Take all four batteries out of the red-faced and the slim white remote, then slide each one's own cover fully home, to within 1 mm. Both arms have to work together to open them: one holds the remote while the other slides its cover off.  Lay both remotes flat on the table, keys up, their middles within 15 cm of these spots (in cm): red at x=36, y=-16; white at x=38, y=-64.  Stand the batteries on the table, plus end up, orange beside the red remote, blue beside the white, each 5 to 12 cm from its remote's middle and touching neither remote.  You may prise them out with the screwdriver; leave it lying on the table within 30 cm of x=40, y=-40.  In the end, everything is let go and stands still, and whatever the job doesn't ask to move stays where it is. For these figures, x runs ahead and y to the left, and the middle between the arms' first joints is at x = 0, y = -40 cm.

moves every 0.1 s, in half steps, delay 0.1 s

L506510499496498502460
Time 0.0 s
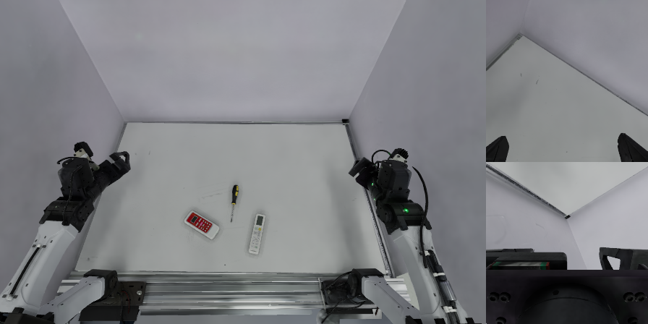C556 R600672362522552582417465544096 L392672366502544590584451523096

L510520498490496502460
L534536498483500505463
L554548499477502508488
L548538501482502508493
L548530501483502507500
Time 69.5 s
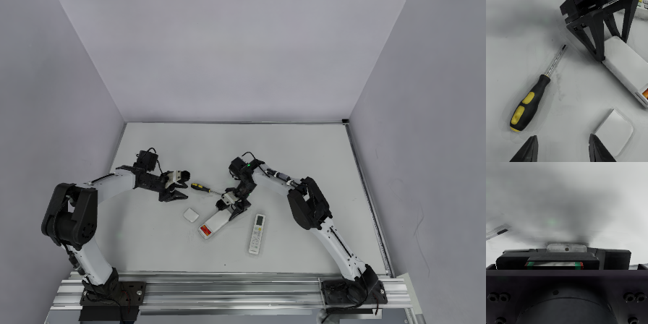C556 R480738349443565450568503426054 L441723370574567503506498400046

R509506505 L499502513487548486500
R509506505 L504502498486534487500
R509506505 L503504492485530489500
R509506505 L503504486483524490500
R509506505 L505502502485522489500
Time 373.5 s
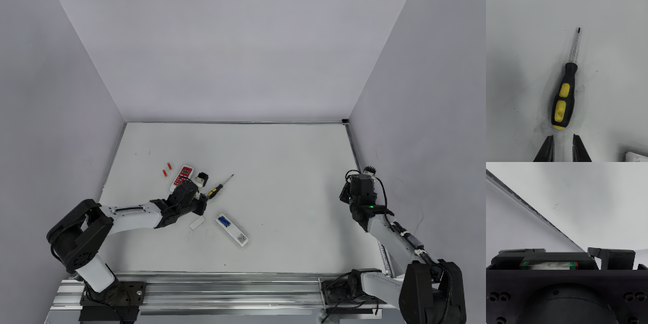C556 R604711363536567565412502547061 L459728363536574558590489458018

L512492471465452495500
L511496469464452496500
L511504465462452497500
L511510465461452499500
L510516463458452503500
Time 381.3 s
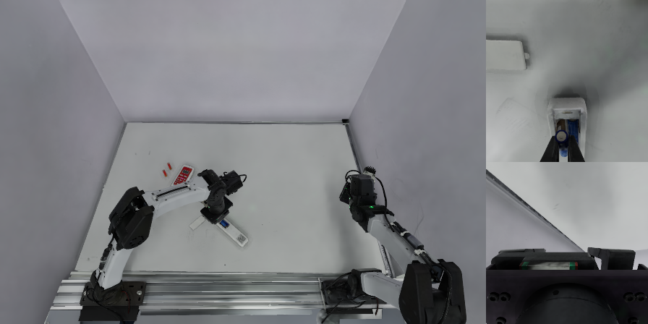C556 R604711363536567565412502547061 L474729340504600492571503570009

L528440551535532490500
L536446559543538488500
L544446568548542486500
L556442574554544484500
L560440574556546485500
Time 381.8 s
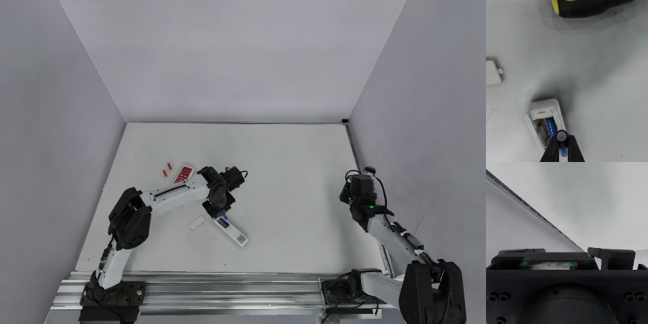C556 R604711363536567565412502547061 L477726347507600506582491557009

L564440575558546484500
L564442573559546486500
L561444572559546486500
L558448569560546487500
L554452566559544490500
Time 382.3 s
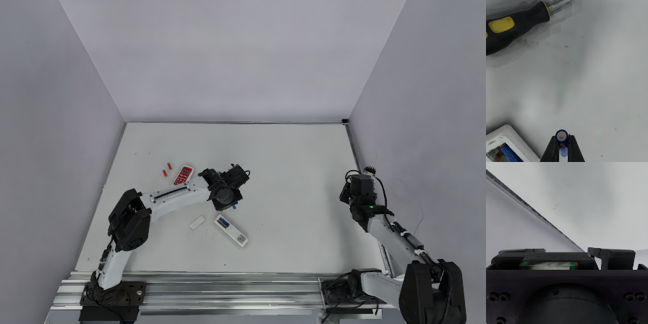C556 R604711363536567565412502547061 L485724357517595528592474531009

L556450565561544491500
L558446564563544490500
L560444564563544490500
L557438563563542490500
L558432564565542490500
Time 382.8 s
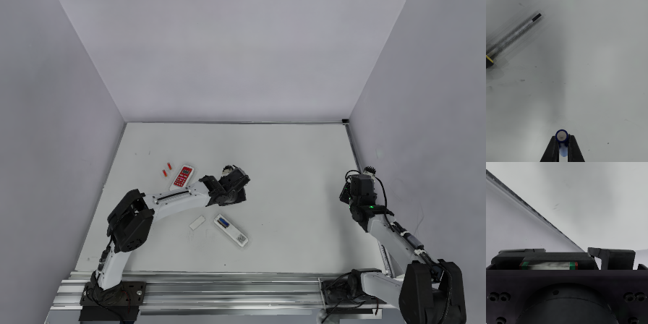C556 R604711363536567565412502547061 L491726365527585544595469500009

L556432561565542490500
L554430560565542490500
L552428560565540490500
L550426561565540490500
L551430559565540490500
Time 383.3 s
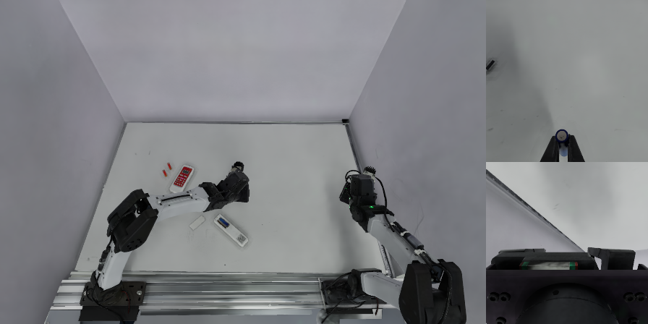C556 R604711363536567565412502547061 L498724372541571556591472469009

L547436558565540490500
L546446557561540491500
L544458553560540492500
L542472547557538495500
L538484543553538497500
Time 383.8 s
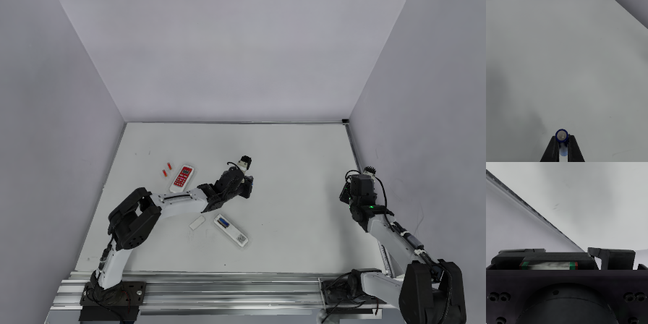C556 R604711363536567565412502547061 L504720381556553564581482444009

L533488540550534496500
L530488539548532495500
L524492535543526493500
L521494530538522492500
L518490523532516493500
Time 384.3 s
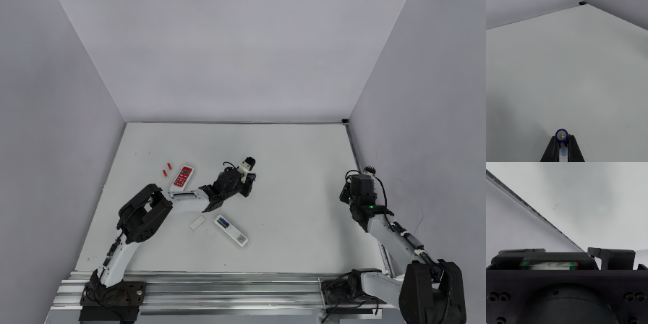C556 R604711363536567565412502547061 L506725387565542563572495430009

L516486517527512491500
L514482513522510491500
L513484514519508490500
L510490513518506490500
L508490514517504493500
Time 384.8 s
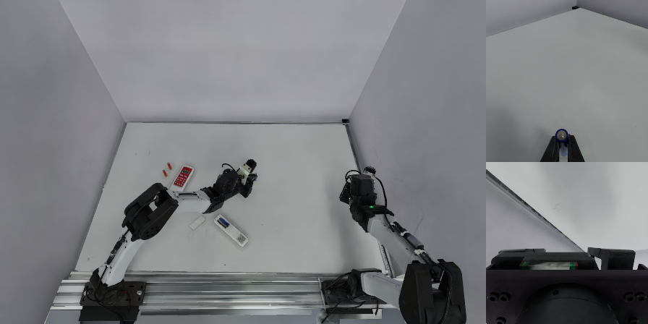C556 R604711363536567565412502547061 L508728388568538563568499427009

L507490512515504494500
L507488512514504492500
L507482512514504492500
L507480512514504492500
L507478510514502492500
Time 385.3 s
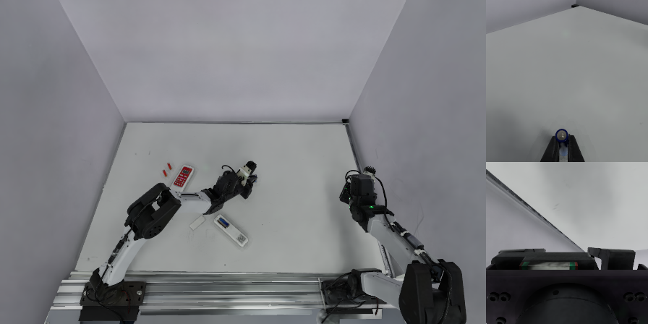C556 R604711363536567565412502547061 L508730388568538563568499427009

L507476510514502492500
L507476510514502492500
L507478510512502493500
L506480508510502493500
L505484507508502494500
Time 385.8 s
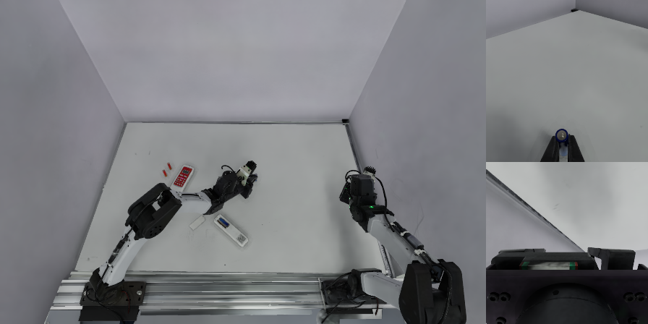C556 R604711363536567565412502547061 L508729389569535564568501426009

L504486505507502495500
L503490503
L503496501
hold
hold
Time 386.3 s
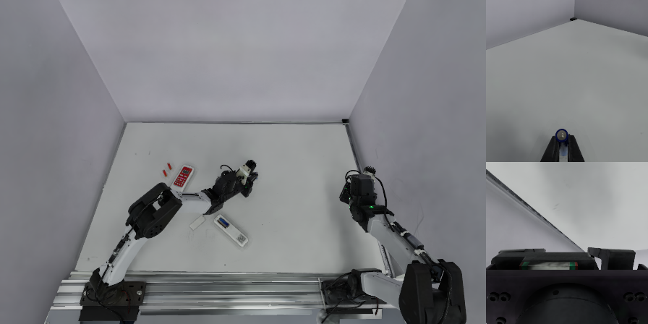C556 R604711363536567565412502547061 L509727390570531564567501426009

L500508500496500502500
L497514499
L497518499495500504500
L497520499495498504500
L497518499
L497518499
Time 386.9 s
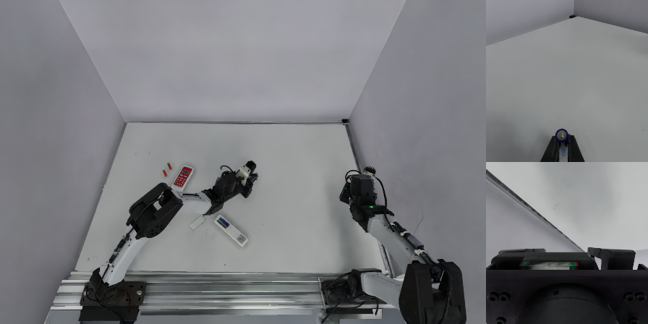C556 R604711363536567565412502547061 L509729389570532564567501426009

L497516499
L497516499495498504500
L497514499
L497514499
L497516499
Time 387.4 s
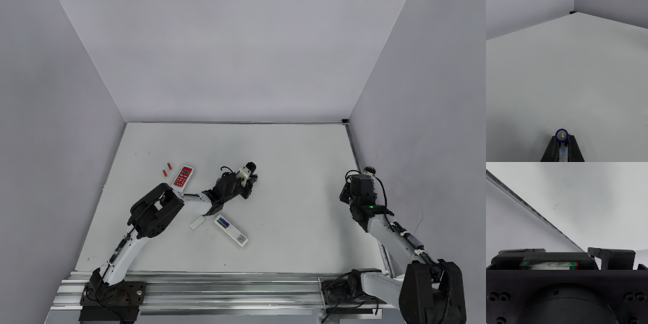C556 R604711363536567565412502547061 L508731389570533563567501426009

L497520499495498504500
L497518499495498504500
L497518499495498504500
L497522499495498504500
L497526497495498504500
L497528497494498507500
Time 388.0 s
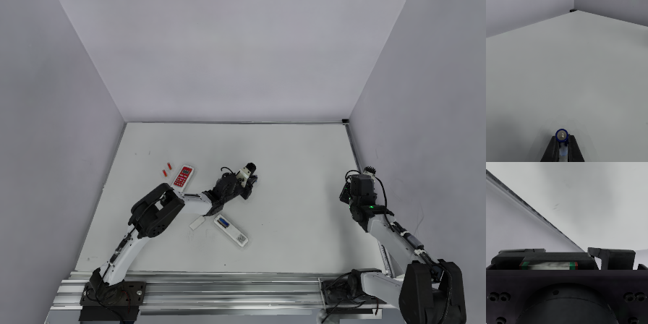C556 R604711363536567565412502547061 L508732389570533563567501426009

L495532498492498508500
L500500500500500500500
hold
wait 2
L500502500500500500507
L500502500500500500507
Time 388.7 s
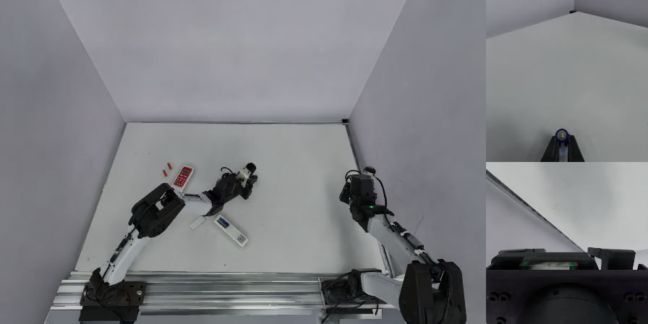C556 R604711363536567565412502547061 L508732389570533563567501426010

L500502500500500500506
hold
hold
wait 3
L500498500500500500520
L500498500500500500520
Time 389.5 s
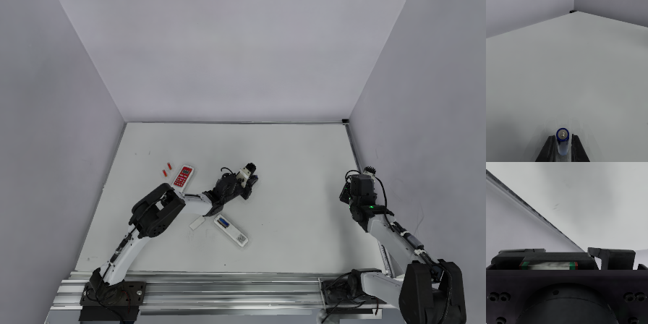C556 R604711363536567565412502547061 L508732389570533563567501426022

L493492494500500500513
L486484488
L476472480
L469458472
L475434476
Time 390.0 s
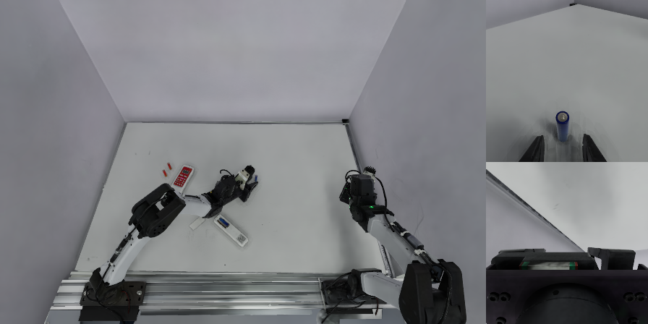C556 R604711363536567565412502547061 L505737386569538562567501425035

L485414485508500492500
L493420494509500490500
L496442495506500493500
L497462497
L497468497
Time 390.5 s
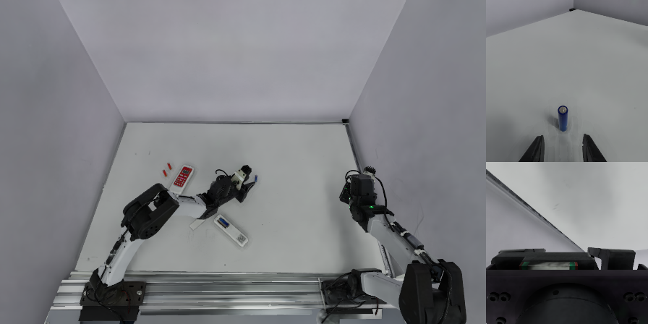C556 R604711363536567565412502547061 L504730385570535563567501425035

L497468497
L497468497
L497468497
L499474498
L500488500
L499506498
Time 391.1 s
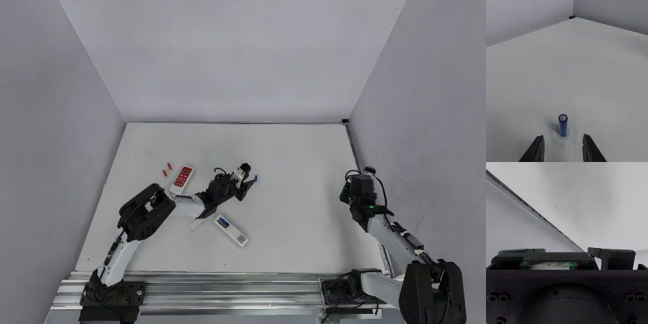C556 R604711363536567565412502547061 L503724385570531564567501426035

L497516499
L497516499
L497516499
L497514499
L499512498
L499512498
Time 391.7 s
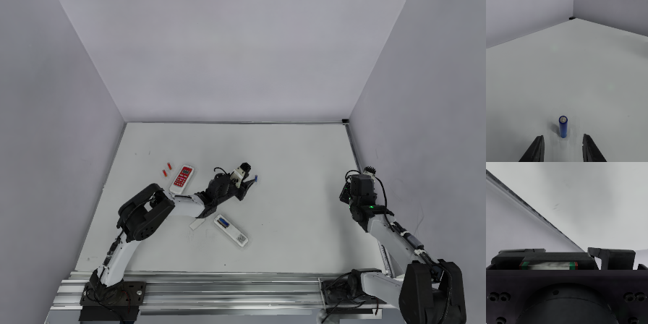C556 R604711363536567565412502547061 L503725385570532563567501425035

L500510500
L500508500
L500508500
L500508500
L500508500
L500508500
L500506500
L500508500
L500508500
L500506500
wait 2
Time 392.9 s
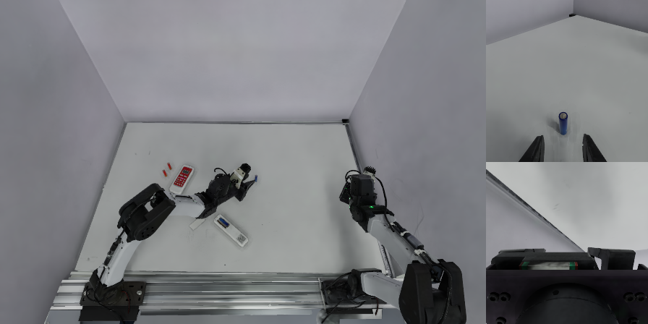C556 R604711363536567565412502547061 L503726384570533563567501425035

hold
hold
L501500491502506506482
L501504482504512509482
L498508464506522519488
L491508447508532525500
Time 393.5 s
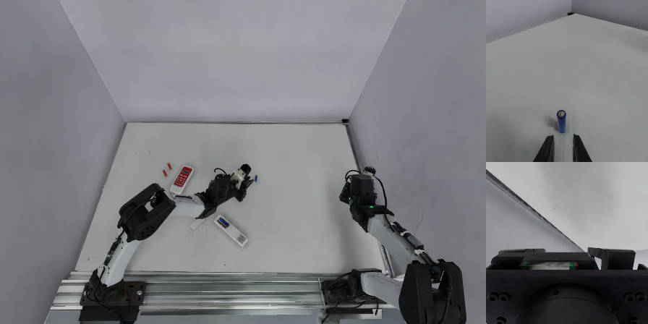C556 R604711363536567565412502547061 L503728383571535561564503423017

L485500435511538530500
L482480427515544530500
L481460430519546529500
L476456430521546528500
L470470430517546530500
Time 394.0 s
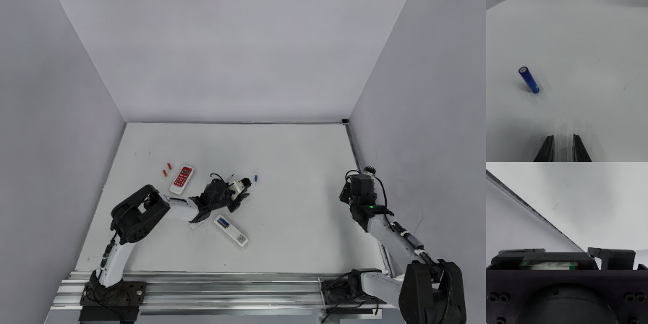C556 R604711363536567565412502547061 L499732371575549545543516411017

L465486428514544533500
L463496429509544537500
L460498428508542540500
L461494430507540543500
L461494430505540543500
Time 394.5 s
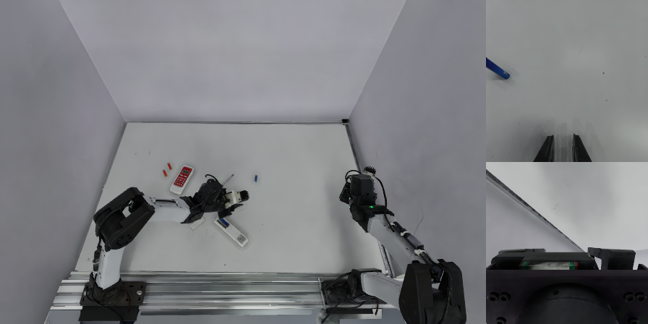C556 R604711363536567565412502547061 L492733360571563531517527405017

L462492431502540545500
L464490431500538546500
L474480435502538545500
L482464442505538542500
L487454453508536540500
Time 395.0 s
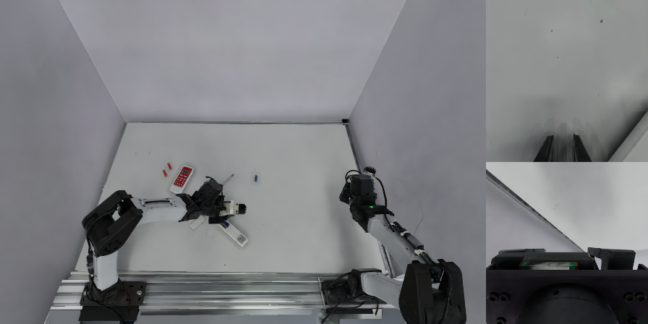C556 R604711363536567565412502547061 L486734350556581517491526404017

L485450461508534538500
L488450466509530537500
L491450469509530535500
L493454473510530535500
L493460473509530535500
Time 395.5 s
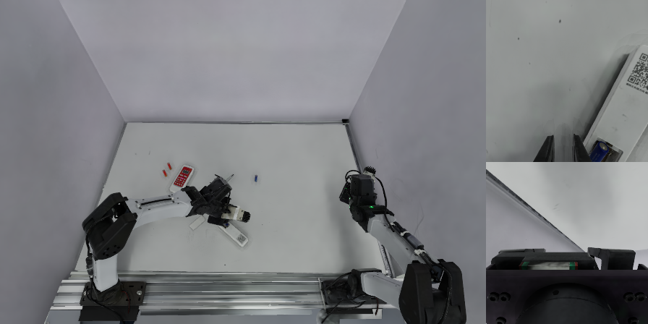C556 R604711363536567565412502547061 L487727346543590512470526408017

L487474475508530538500
L482490473505530543500
L476506473503532549500
L471510473502532551500
L470510476502534551500
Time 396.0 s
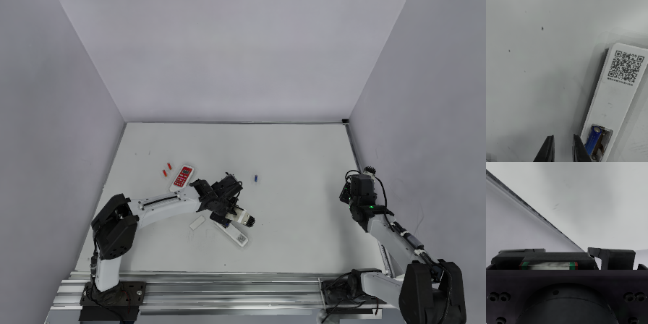C556 R604711363536567565412502547061 L489724344527596510451522416017

L469510478502534551500
L470508480503532547500
L468508481502530545500
L469504483501524539500
L472500486500520530500
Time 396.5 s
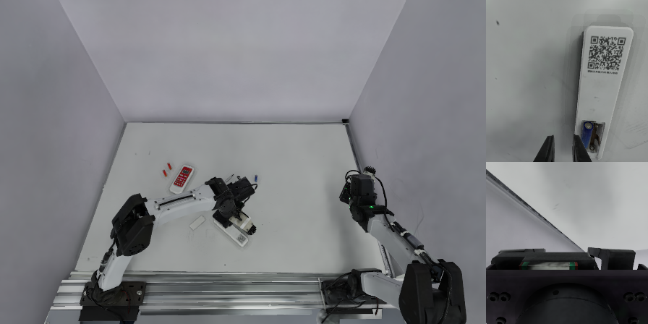C556 R604711363536567565412502547061 L488727342507599508434511425017

L477496486500514522500
L479494487500510515500
L486492488501508513500
L489492489500508511500
L491490489499508509500
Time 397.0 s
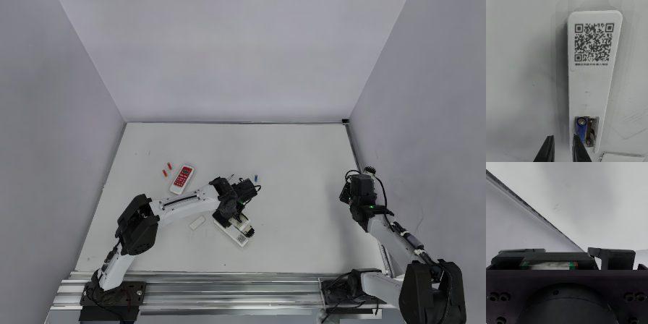C556 R604711363536567565412502547061 L487727342501600508431507428017

L493492490499506507500
L492496492500504504500
L495498498
hold
hold
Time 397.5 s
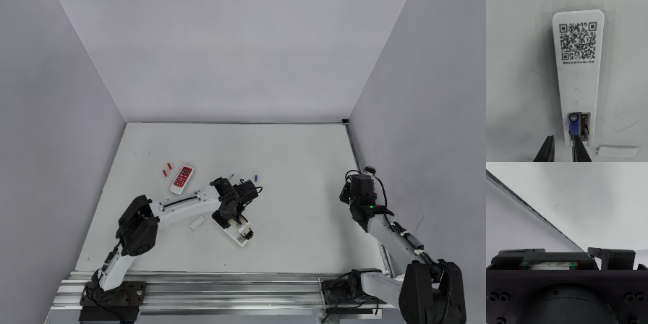C556 R604711363536567565412502547061 L486726341498600508429504430017

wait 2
L497506499499496503500
L495510498497494503500
L495512498497494503500
L493516499497492503500
L493518499497490503500
L490522498496490506500
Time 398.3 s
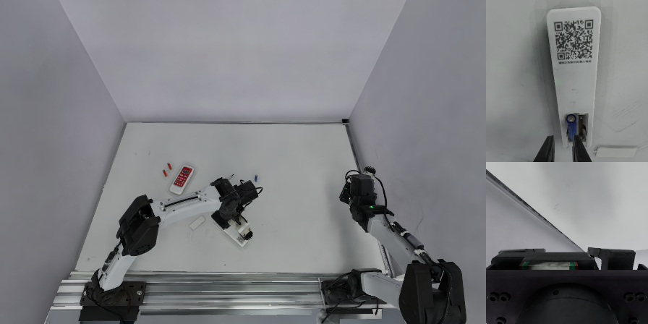C556 R604712363536567565412502547061 L485727341497600508429503430017

L488524498496488506500
L488528497494490507500
L488526498494490507500
L488522498496492506500
L490522498496492506500
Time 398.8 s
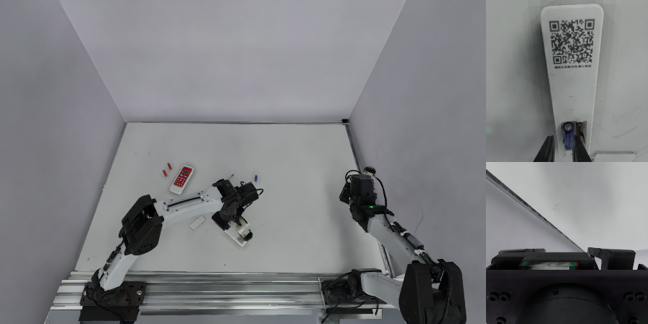C556 R604712363536567565412502547061 L485731340494600506430500429017

L493516499497492503500
L491512499497492503500
L493510499497494503500
L493510499497494503500
L494510501499494503500
L494508501499494503500
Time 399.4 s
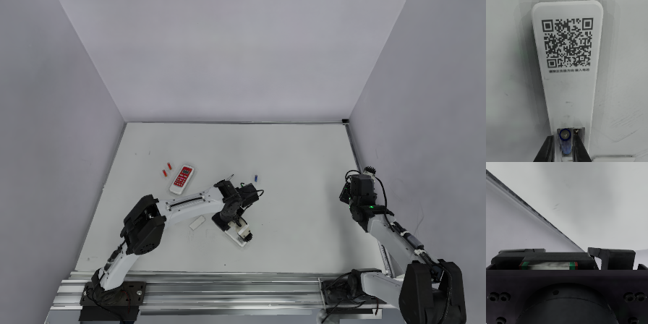C556 R604712363536567565412502547061 L484732340492600505430498428017

L494506501498494501500
L496504500
L497504499
L497504499
L497504499
